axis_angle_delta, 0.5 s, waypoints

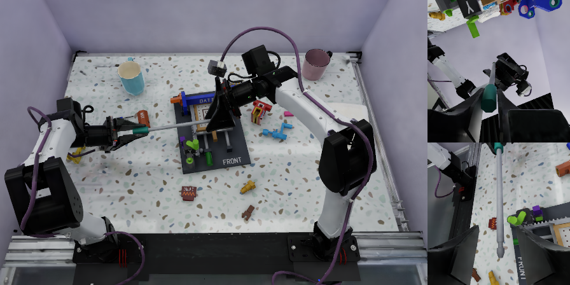R 298 23 221, -23 92 -31, 89 7 -45, 57. L 279 205 198, 27 -88 -40, 93 14 33, 18. Camera -168 10 949, 48 0 -88, -1 -100 0

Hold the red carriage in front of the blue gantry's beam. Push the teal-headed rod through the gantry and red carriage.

right position: 2.1 -3.7 3.5; rotation: 0.38 -0.83 -0.42 2.4; gripper: 5.8
left position: 0.0 0.0 0.0; gripper: 0.0
